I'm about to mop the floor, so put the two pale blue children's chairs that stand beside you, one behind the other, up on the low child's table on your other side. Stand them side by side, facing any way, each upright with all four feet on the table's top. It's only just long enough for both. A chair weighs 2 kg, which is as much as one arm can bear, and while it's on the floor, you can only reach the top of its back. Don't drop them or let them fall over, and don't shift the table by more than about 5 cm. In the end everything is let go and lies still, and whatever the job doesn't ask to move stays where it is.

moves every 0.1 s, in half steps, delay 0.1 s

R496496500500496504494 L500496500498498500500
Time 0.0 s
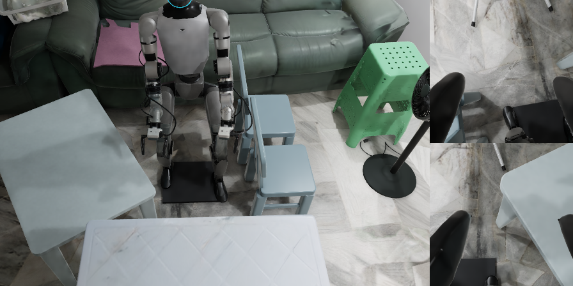C552 R443849503496567426400493498078e441780563 L520844504497576435401508515078e516772562

R492492499498494506494 L502492498
R492488495495490508500 L503486492494496502500
R494484494495488510500 L501484488494496502500
R490486495495488510500 L501482492492494501500
R488486495495488510500 L502480494492492501500
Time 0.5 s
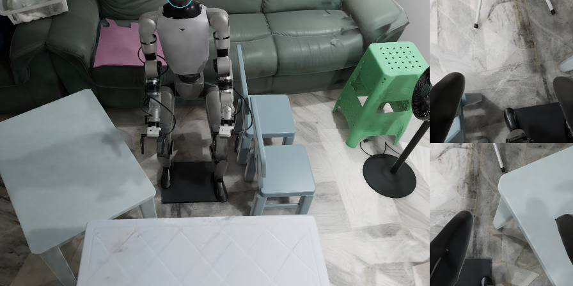C552 R441848504497566425401489494073e440782567 L520842504498575434401509513078e516775566

R480478495493480516500 L507470490488490501500
R476470498490474523500 L509464489486488501500
R472460496488468527500 L511458491484486501500
R476456492486466527500 L514456495484486501500
R476452492484466527500 L520454501486486501500
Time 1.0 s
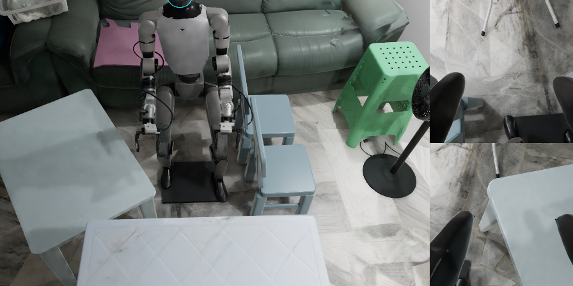C552 R436843504501562421405475479073e435784574 L522837504504570428401510504078e515778574

R480450495482468527500 L524454506488486501500
R486444497480466523500 L529458516490486499500
R492440497479466521500 L535460524494488500500
R502430498477466517500 L542464539500490500500
R512422499475464510500 L545466545504492500500
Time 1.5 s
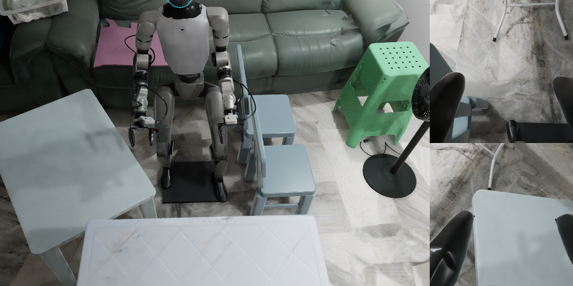C552 R432833504511553416419456461073e427783581 L528830509511566425401510495078e515779583

R522420499476468502500 L551470555508494501500
R528420500476470496500 L552474560512496501500
R530432500480478493500 L547478553510496501500
R530434502485480487500 L547482555512496501500
R534436502487482483500 L548486561514496501500
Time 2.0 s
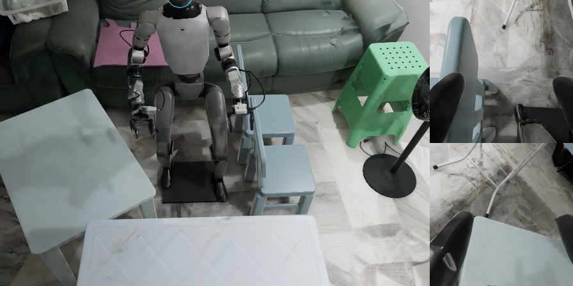C552 R438819504531540414429449451073e421781586 L538825521514571431401511492078e518779593

R534434502487482481500 L552486565516498499500
R540432505489482477500 L552486567516498501500
R544430507492480475500 L552486567516498501500
R536440504493484480500 L545488555512496501500
R536440504495484478500 L539490551512496499500
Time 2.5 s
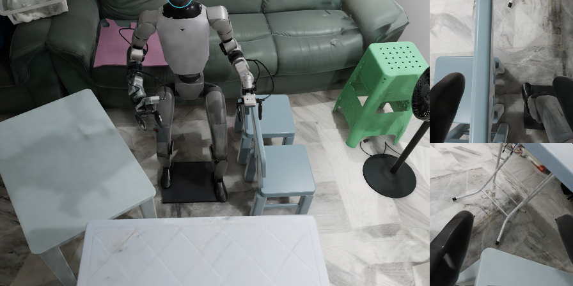C552 R448806506549528418431456443073e420781588 L548823534514579441401512494078e524776600

R542440505498482474500 L539492551512498499500
R534446504497486478500 L535492542510498499500
R538444502500484476500 L525492524
R546440505502482472500 L513494511
R538450504504486476500 L511496509
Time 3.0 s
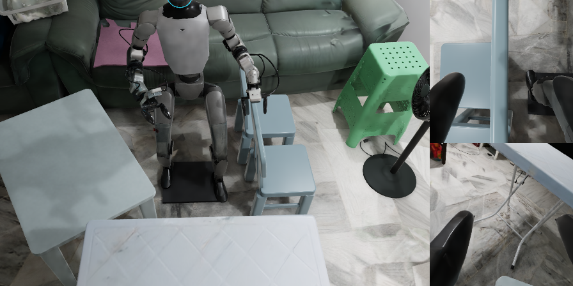C552 R457795507564518425432467434073e420781587 L553823541513583446401512495078e527774603

R540450507506484476500 L511496509
R546444507506480474500 L511496509
R536452504503484478500 L508496507
R538454506507484478500 L504496502
R538454506507484478500
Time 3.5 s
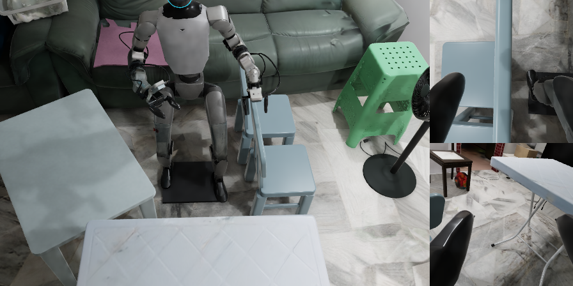C552 R467785508575509435437480424073e422782583 L554822542514583446401513494078e528773604

R536456504507486478500
R528464506507488482500
R524468504507488484500
R524468504505488486500
R514478503503492490500
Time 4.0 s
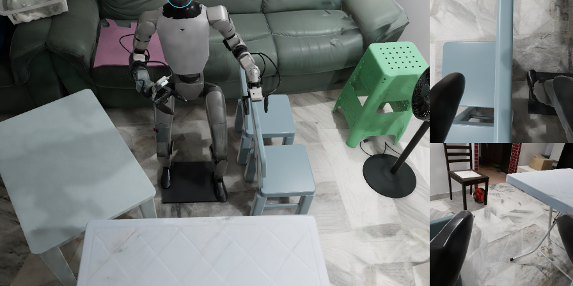C552 R474778509583503444444492418073e423782579 L554822542514583446401513493078e528773604

R512482503503494492500
R510482503503496492500
R512478501503494490500
R510480501503494492500
R510480501503494492500
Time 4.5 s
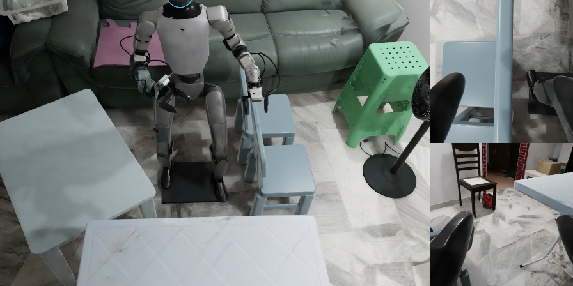C552 R477775509585500447447497415073e425782577 L554822542514583446401513493078e528773604

R510484501505496492500
R508484503503496492500
R502488500
R498490500
R498492498
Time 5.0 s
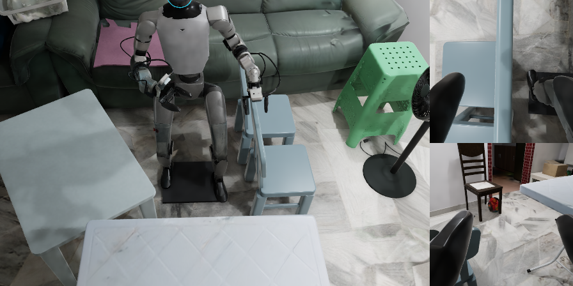C552 R480773510587498451451501413073e425782575 L554822542514583446401513493078e528773604

R496492498
R496492498
R496494498
R498496500
hold
hold
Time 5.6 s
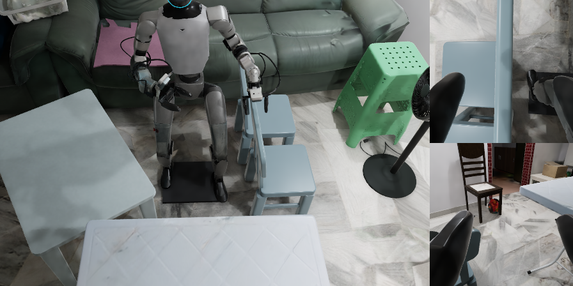C552 R479772509587497451451501413073e425782575 L554822542514583446401513493078e528773604

hold
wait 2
L504522498506500500492
L508542499514498501492
L510564499522498501490
L512576501524498500494
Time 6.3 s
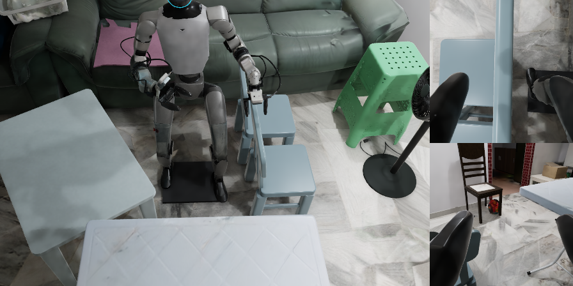C552 R479772510587496451451501413073e425782575 L554826541513585450401512493070e528774601

L514578501522498499491
L512574503518500499494
L510556505514500499500
L508546503508502497494
L508538501504502496494
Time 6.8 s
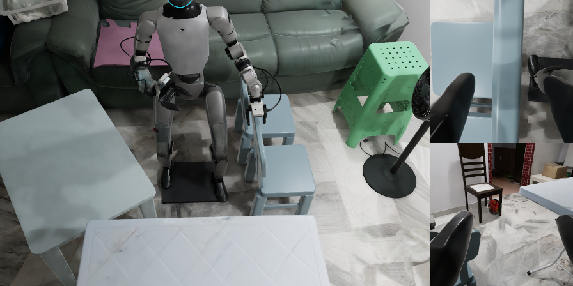C552 R479772510587497451451501413073e425782575 L556839540513591461401511493060e530775591

L506534496
L502530498
L500520498
L500516498502502500495
L500516496500502500495
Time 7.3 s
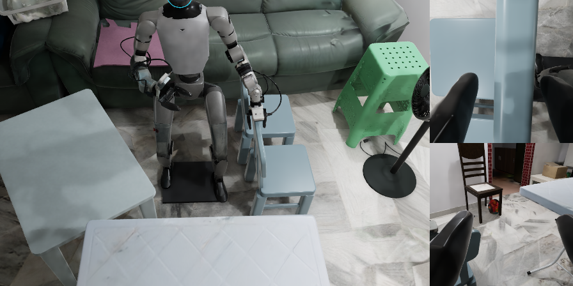C552 R479772510587497451451501413073e425782575 L558845540514591461401512493055e530775586

L500518496
L502518496
L502514496
L502510498500502496460
L502504500500502496460
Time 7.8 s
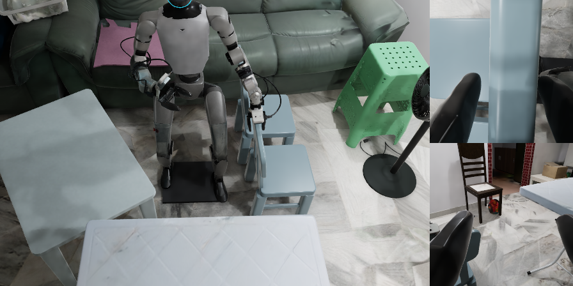C552 R479772510587497451451501413073e425782575 L558848540513591461401511493045e530775582

L502500496500502498462
L498500496500504500477
L498502496500504500476
L498500496500502500476
L498500498
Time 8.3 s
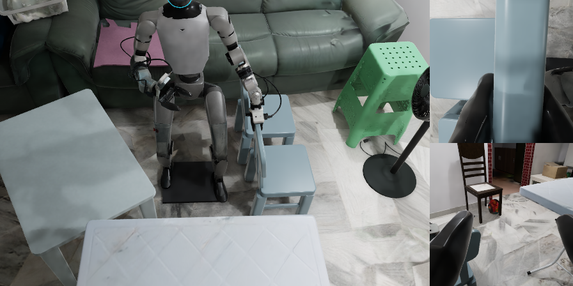C552 R479772510587497451451501413073e425782575 L558849540514591461401513493024e530775582

L496500498
L496500498
hold
hold
hold
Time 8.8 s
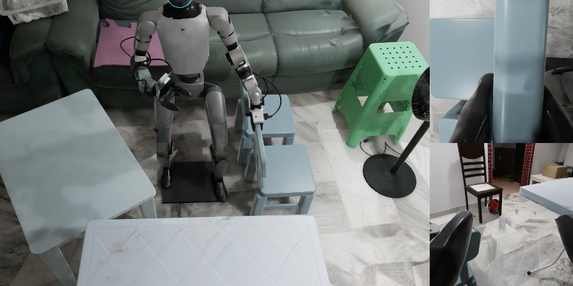C552 R479772510587497451451501413073e425782575 L558849540515591461401513493024e531775582

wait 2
L508492495498498504490
L519484491498494506490
L531474488495488510490
L539466482493484512490
L544460477491480513490
L542456475489480513490
L542452471487480513490
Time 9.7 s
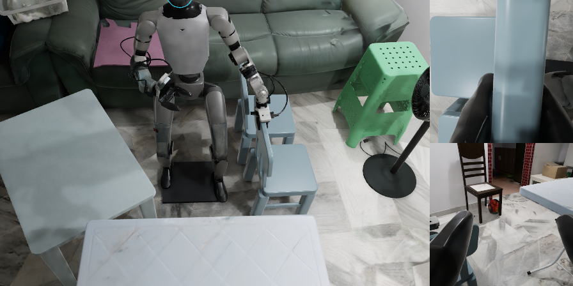C552 R479772510587497451451501413073e425782575 L565844539513592462401508487024e534772580

L542448465485482511490
L543442459481482511490
L543438451479484509490
L542430443475486508490
L542426437474486506490
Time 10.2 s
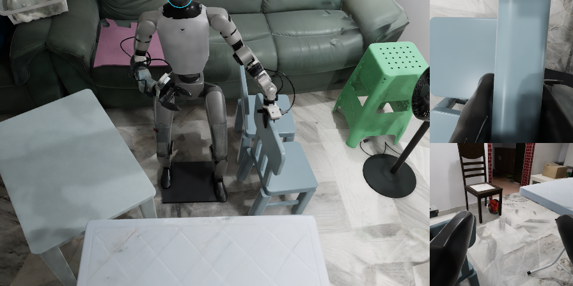C552 R479772510587497451451501413073e425782575 L571838536509592461403499474024e538769577

L539420428472488504490
L539414422470490502490
L537408418468492500490
L542402415466494498490
L542394409466496494490
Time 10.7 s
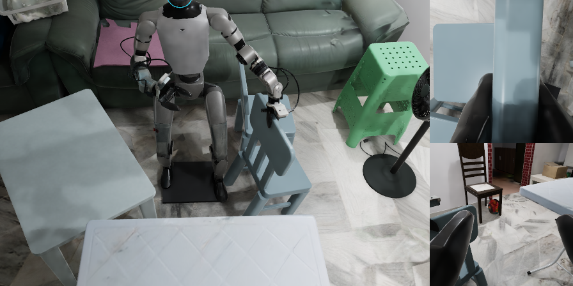C552 R479772510587497451451501413073e425782575 L573831531505590456407488466023e540765573

L540386402464496496490
L527386400464500494490
L525382397464502492490
L517380399464508492490
L512380401466510492490
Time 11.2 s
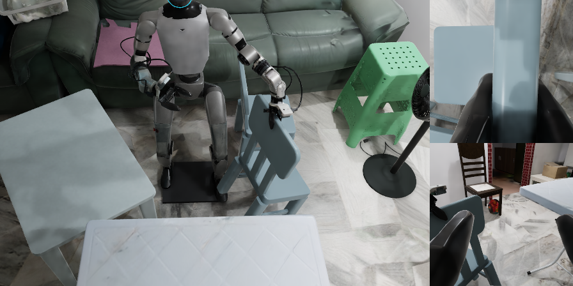C552 R479772510587497451451501413073e425782575 L572821521502586449409481464023e542762570

L508384404470514492490
L504388408470514492490
L502394414472514492490
L497400422474514492490
L497402424474514492490
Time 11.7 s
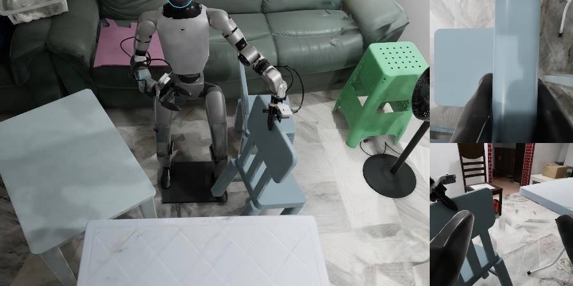C552 R479772510587497451451501413073e425782575 L568812511496584446407477471023e542759565

L499402426472514492490
L503404426473514490490
L507406428473512490490
L512410437473508490490
L517414447473506490490
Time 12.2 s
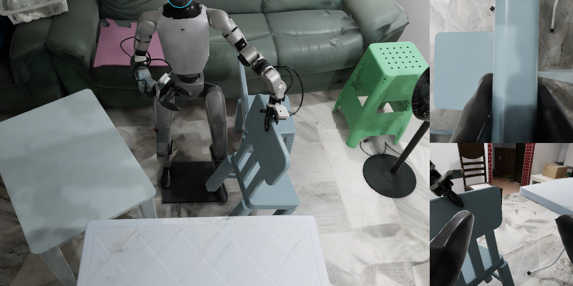C552 R479772510587497451451501413073e425782575 L564808506491584447406476477023e541756561

L519414451473504490490
L519414451472504492490
L519416451472504492490
L517416451472504492490
L515414449472504492490
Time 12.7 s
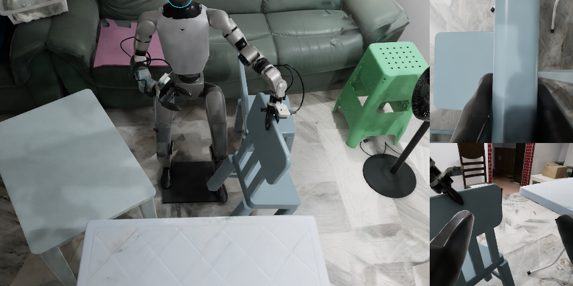C552 R479772510587497451451501413073e425782575 L565806506492584447405477477023e542756561

L513412447472506492490
L515416449472506492490
L515418449472504492490
L515422449470504492490
L515422449470504492490
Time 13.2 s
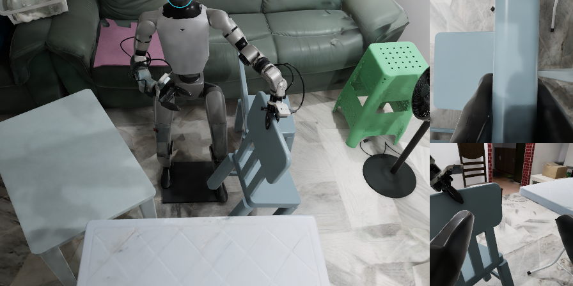C552 R479772510587497451451501413073e425782575 L564804506492585447405477477023e542755561

L515422447470504492490
L515424447470504494490
L511436455474504494490
L500500500500500500490
L500500500500500500490
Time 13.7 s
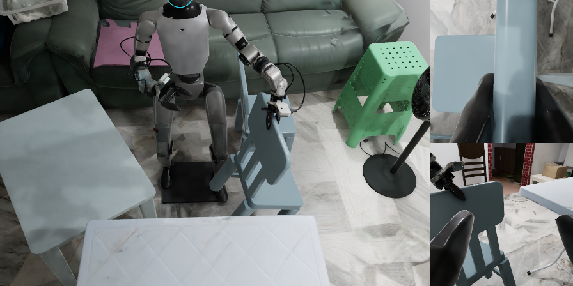C552 R479772510587497451451501413073e425782575 L565803504493583445405478479023e542755561

L499494490
L499502480490504497490
L501498482490502497490
L503492484492502497490
L503484482492502497490
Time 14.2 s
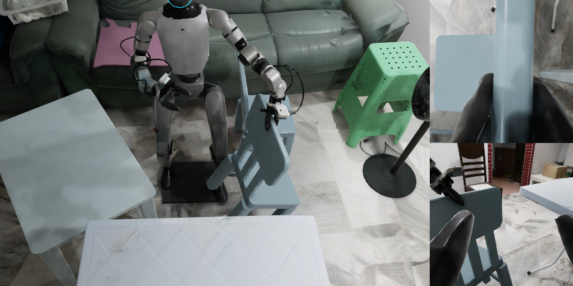C552 R479772510587497451451501413073e425782575 L564806506492584447405477478023e541756561

L505482484492502497490
L503482486494502498490
L503482486494502498490
L503484488494502498490
L503486490
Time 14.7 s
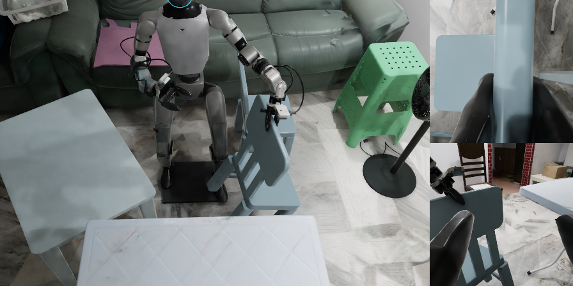C552 R479772510587497451451501413073e425782575 L564806505492584446405477478023e541755561

L503490492
L502494496
L502498498
hold
hold
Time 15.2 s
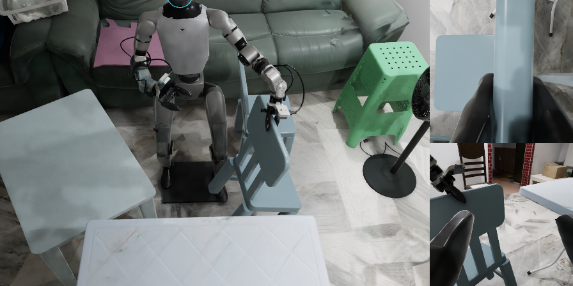C552 R479772510587497451451501413073e425782575 L564804503492582444405477480023e541755560

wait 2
L500492496
L501482490498500500490
L499472484
L497468482498502500490
L495462480496504498490
L493462482496504498490
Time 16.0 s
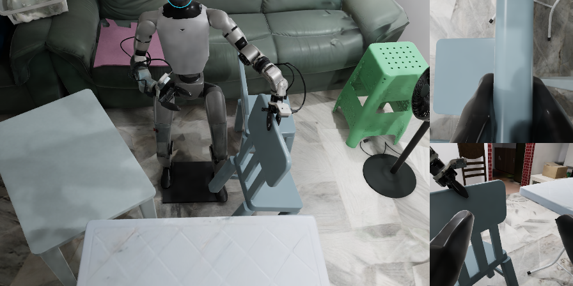C552 R479772510587497451451501413073e425782575 L565799500493581442405477480023e542752559

L491452477496506498490
L490446475496508500490
L488438475496510500490
L483440477496510500490
L479436481498512500490
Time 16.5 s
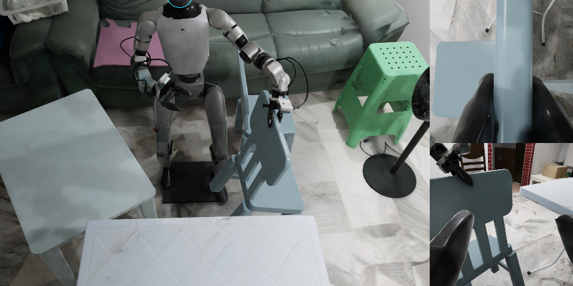C552 R479772510587497451451501413073e425782575 L564788495491579439404478485023e542747556

L477432480498514500490
L473428484500514500490
L471432486500514500490
L467434490502516500490
L464434492502516500490
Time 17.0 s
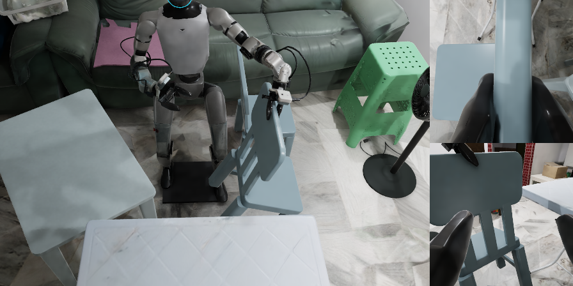C552 R479772510587497451451501413073e425782575 L559771490485577437403478496023e541738552

L462436494502516500490
L460440495502516500490
L456442499504516500490
L452442499504516500490
L446444502504516502490
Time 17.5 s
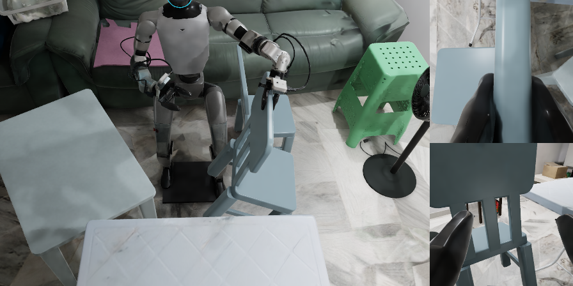C552 R479772510587497451451501413073e425782575 L553757488479575438403479508023e539729550

L444448504504514502490
L437450506504514502490
L433450506504514502490
L431450506502516502490
L429452507502514502490
